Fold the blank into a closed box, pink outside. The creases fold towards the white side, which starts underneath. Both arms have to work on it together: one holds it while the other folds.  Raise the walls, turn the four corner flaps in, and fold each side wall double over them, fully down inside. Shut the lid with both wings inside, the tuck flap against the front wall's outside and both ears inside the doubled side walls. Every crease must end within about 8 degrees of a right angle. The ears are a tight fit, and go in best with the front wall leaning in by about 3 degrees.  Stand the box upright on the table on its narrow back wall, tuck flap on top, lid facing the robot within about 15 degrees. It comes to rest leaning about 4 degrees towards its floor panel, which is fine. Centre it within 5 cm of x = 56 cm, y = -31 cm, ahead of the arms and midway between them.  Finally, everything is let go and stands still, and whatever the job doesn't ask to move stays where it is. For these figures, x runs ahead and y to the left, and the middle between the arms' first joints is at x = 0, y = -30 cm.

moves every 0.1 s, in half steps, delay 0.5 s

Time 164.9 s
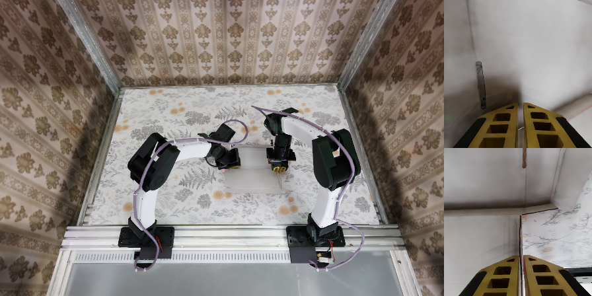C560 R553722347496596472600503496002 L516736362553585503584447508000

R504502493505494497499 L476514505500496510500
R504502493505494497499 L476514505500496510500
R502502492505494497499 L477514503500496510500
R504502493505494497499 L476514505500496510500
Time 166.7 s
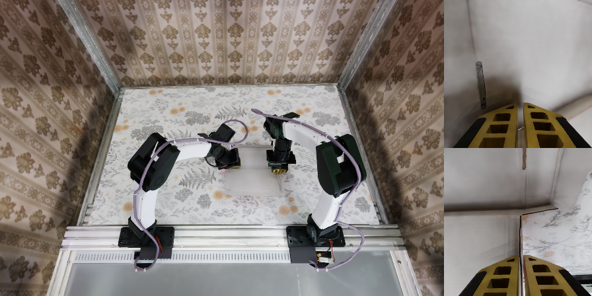C560 R553722346496598479600503496002 L516736362553585503584447508000

R503508474521494498499 L476514505500494510500
R505508475519494496499 L478514506500496510500
R505506476513492497499 L476514505500494510500
R506504481505492495499 L476514505500496510500
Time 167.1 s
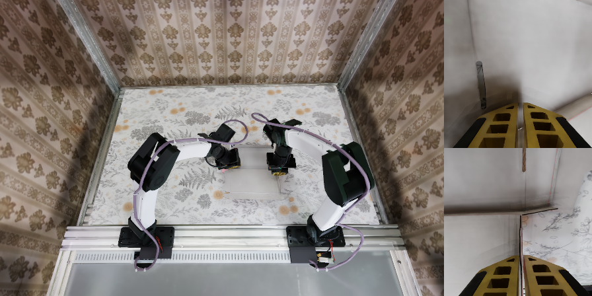C560 R553723345497600491600503496002 L516736362553585503584447508000

R508504483501490496499 L476514505500496510500
R508502483499490496499 L476514505500496510500
R508502483499490496499 L478514506500496510500
R508502483499490496499 L478514506500496510500
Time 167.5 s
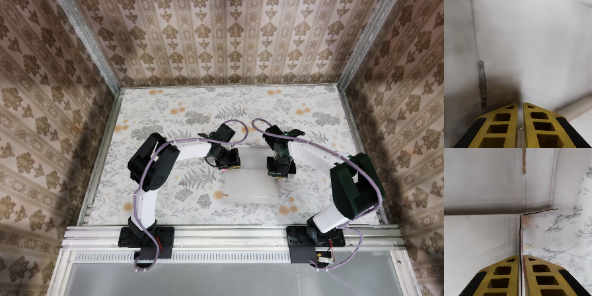C560 R553724344496600503600504494002 L516736362553585503584447508000

R508502483499490496499 L478514506500496510500
R508502483499490496499 L478514506500496510500
R507502485499490496499 L478514506500496510500
R507502485496492497499 L478514506500496510500
R507502485495492497499 L478514506500496510500
R507502487495492497499 L478514506500496510500
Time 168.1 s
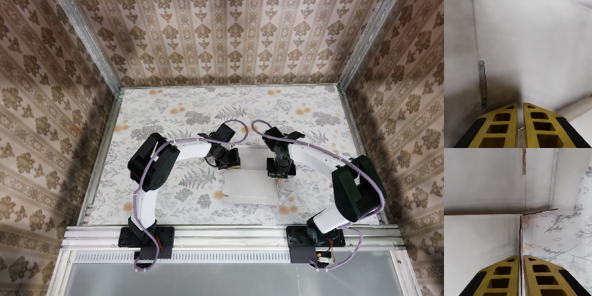C560 R553724344497600504600504495002 L516736362553585503584447508000

R507502487495494497499 L478514506500496510500
R506500489495494497499 L476514505500496510500
R506500491496494497499 L476514505500494510500
R506500491496494497499 L478514506500496510500
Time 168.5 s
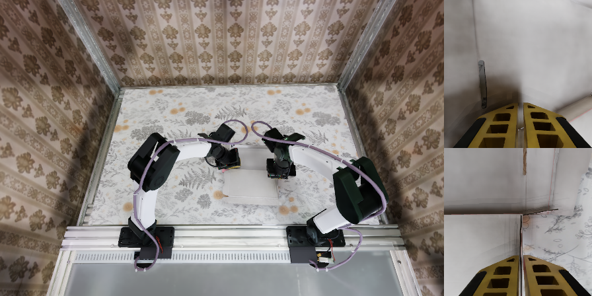C560 R553724343497600506600504496002 L516736362553585503584447508000

R504500491496494497499 L476514505500496510500
R504500491496494497499 L478514506500496510500
R504500491496494497499 L478514506500496510500
R504500491496494497499 L478514506500496510500
R506500491496496497499 L476514505500496510500
R504500491496496497499 L478514506500496510500
R504500493 L478514506500496510500
R506500493 L478514506500496510500
R506502493 L478514506500496510500
R506502493 L476514505500496510500
R506502493 L478514506500496510500
R505502495 L478514506500496510500
R503502495 L478514506500496510500
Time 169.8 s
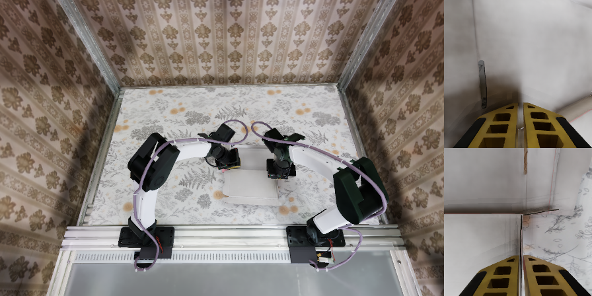C560 R553724343497600506600503497002 L516736362553585503584447508000

R505502495 L478514506500496510500
R505502495 L478514506500496510500
R503502495 L478514506500496510500
R503502495 L476514505500494510500
R503502495 L478514506500496510500
R503498496486500499499 L476514505500496510500
R504494499476502499499 L476514505500496510500
R502490500467502500499 L476514505500496510500
R503492507463504501499 L478514506500496510500
R502492509465506501499 L478514506500496510500
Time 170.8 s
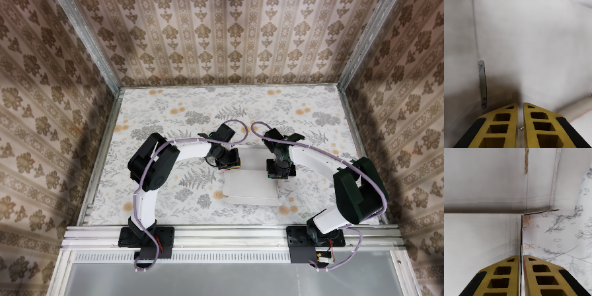C560 R553724343497600505600503498002 L516736362553585503584447508000

R502492511465506501499 L478514506500496510500
R502494511475506501539 L478514506500496510500
R502498511488506500539 L478514506500496510500
R504500519500512498524 L478514506500496510500
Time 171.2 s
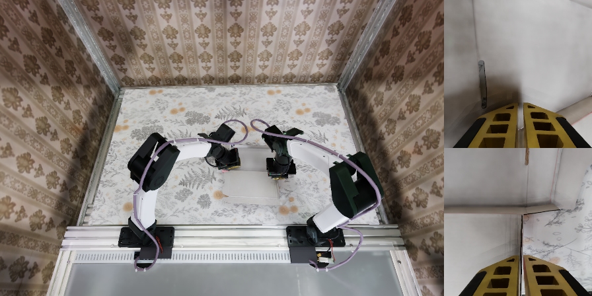C560 R553723342497600492600503498002 L516736362553585503584447508000

R505500538511518494500 L478514506500496510500
R507502548516522493500 L478514506500496510500
R506504550518524491500 L478514506500496510500
R505504548518522491500 L478514506500496510500
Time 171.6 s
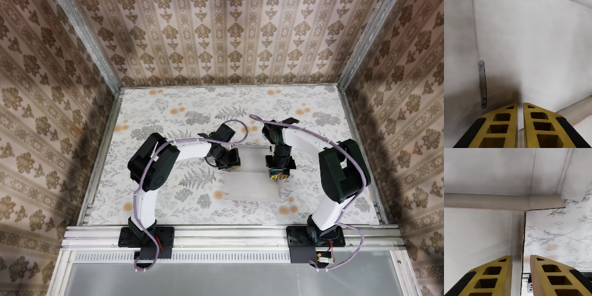C560 R552722338495596471600506502039 L516736362553585503584447508000

R505506544516522491500 L476514505500496510500
R505506536514518493500 L476514505500494510500
R503506525509516494500 L478514506500496510500
R500474520505510495500 L478514506500496510500
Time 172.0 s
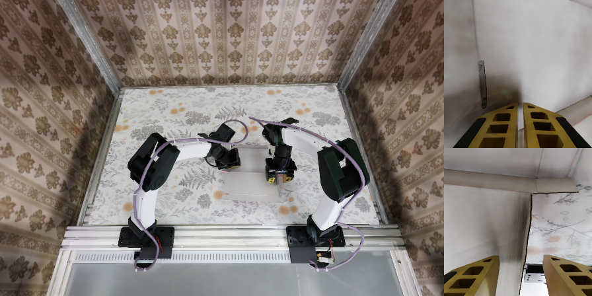C560 R552722338494595469600507504039 L516736362553585503584447508000

R500442522503506496500 L476514505500496510500
R505448515500518498500 L476514505500496510500
R516470493494530499500 L478514506500496510500
R524494472486540497500 L478514506500496510500
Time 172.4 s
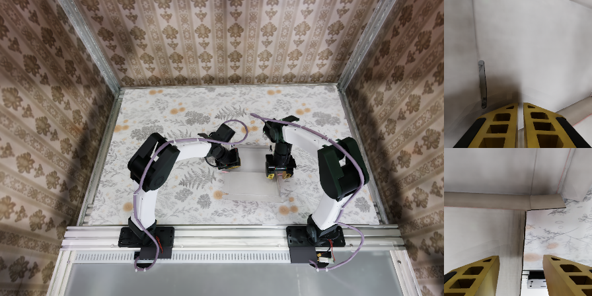C560 R552722342495597474600505498039 L516736362553585503584447508000

R520496469488546500500 L478514506500496510500
R517498469489548502500 L478514506500496510500
R512496470491548504500 L478514506500496510500
R507492477497548505500 L478514506500496510500
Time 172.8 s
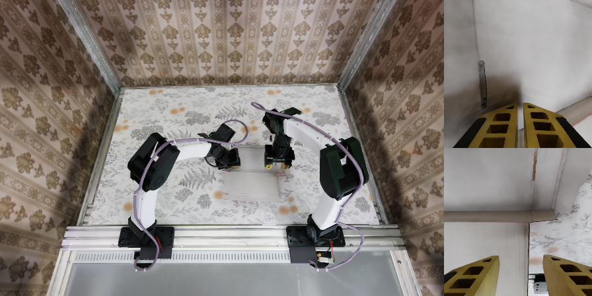C560 R551716350493598482599506490039 L516736362553585503584447508000

R503492484500550508500 L478514506500496510500
R500494488502550509500 L478514506500496510500
R500494490502550509500 L476514505500496510500
R500494490502550509500 L476514505500496510500
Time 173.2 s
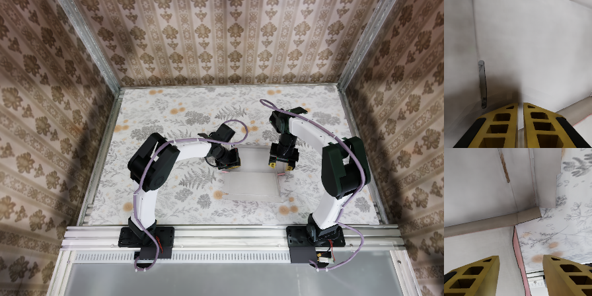C560 R556717348492598480595501468039 L516736362553585503584447508000

R500494492502550509500 L478514506500496510500
R498500491502550509500 L478514506500496510500
R495504493502550509500 L478514506500496510500
R493508493502550511500 L478514506500496510500
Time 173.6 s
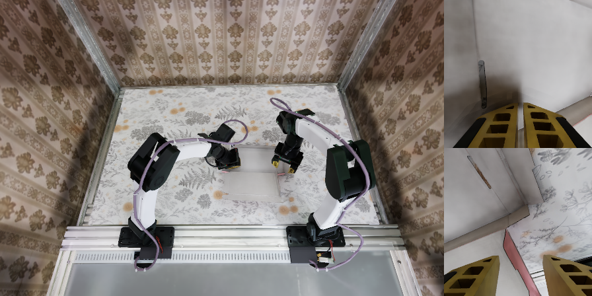C560 R559717347487598483584501446039 L516736362553585503584447508000

R493508494504550511500 L478514506500496510500
R493508496504550509500 L478514506500496510500
R492508498504550509500 L478514506500496510500
R492508500504552509500 L478514506500496510500
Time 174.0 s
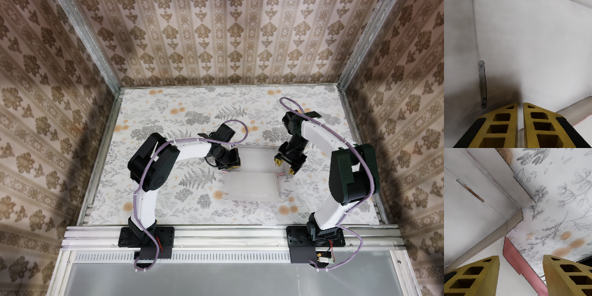C560 R561718347484598488568502427039 L516736362553585503584447508000

R492508498504552509500 L478514506500496510500
R492508498504552509500 L478514506500496510500
R492508500506552511500 L478514506500496510500
R494508501506552511500 L478514506500496510500
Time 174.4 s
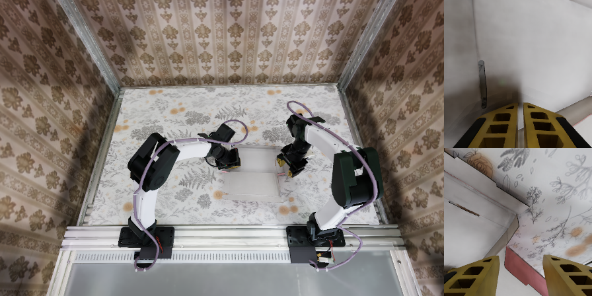C560 R561721347481598493549503413039 L516736362553585503584447508000

R494508501506552509500 L476514505500496510500
R491502502504536509500 L476514505500494510500
R490498500504522509500 L478514506500496510500
R490494498504510509500 L478514506500496510500
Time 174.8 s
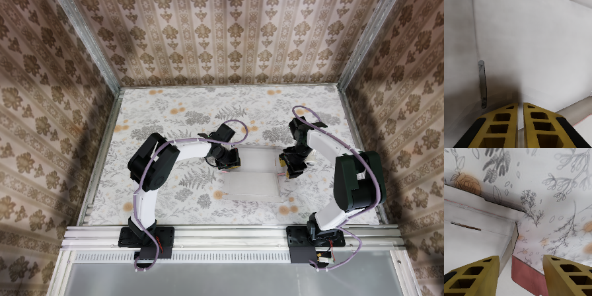C560 R562724347480598499525504403039 L516736362553585503584447508000

R491494494502504509500 L476514505500494510500
R492496490502502509500 L476514505500496510500
R490496488502500509500 L476514505500496510500
R492496490503500507500 L476514505500496510500
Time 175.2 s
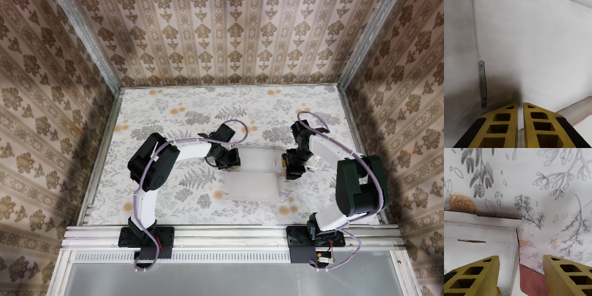C560 R562725347480598504505505400039 L516736362553585503584447508000

R493494494 L478514506500496510500
R496496499 L479514504500496510500
L478514506500496510500
L478514506500496510500
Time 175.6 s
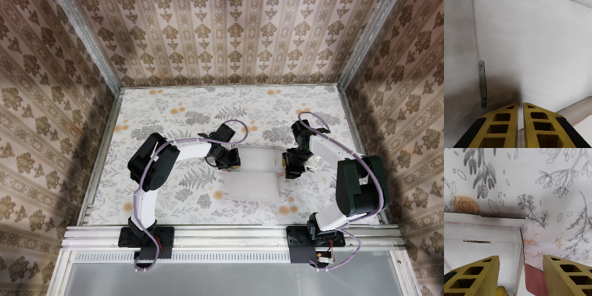C560 R562726347479598505503506400039 L516736362553585503584447508000

L476514505500494510500
L478514506500496510500
L476514505500496510500
R498512500498496500490 L478514506500496510500
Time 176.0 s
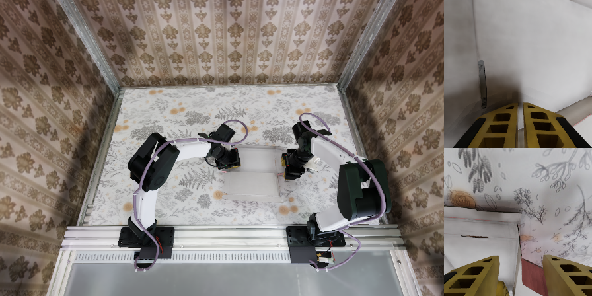C560 R561725347476597506502507400039 L516736362553585503584447508000

R494524501496494499490 L478514506500496510500
R491534502496490499495 L478514506500496510500
R489542502494488499500 L476514505500496510500
R490548500492486498500 L476514505500496510500
R488548500492484500500 L478514506500496510500
R488536500494486501500 L478514506500496510500
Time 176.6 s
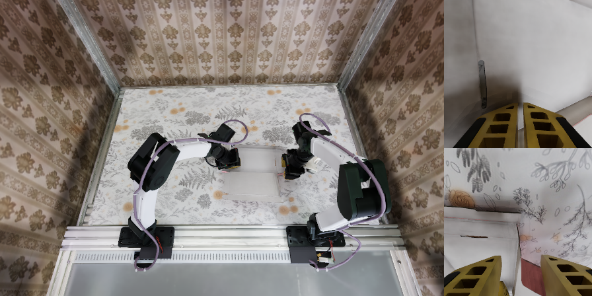C560 R561725347476597507502507400030 L516736362553585503584447508000

R490526498496488499500 L478514506500496510500
R493516496498490500470 L478514506500496510500
R493514494496490499470 L478514506500496510500
R495514493496492499489 L478514506500496510500
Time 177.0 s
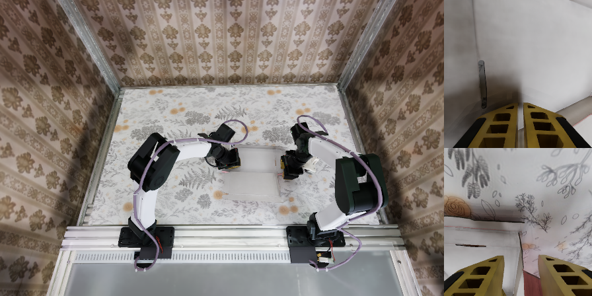C560 R560731347476597503504505400030 L516736362553585503584447508000

R496514497498492500500 L478514506500496510500
R496514499498494500500 L478514506500496510500
R496512497498494500500 L476514505500496510500
R496512497 L476514505500494510500
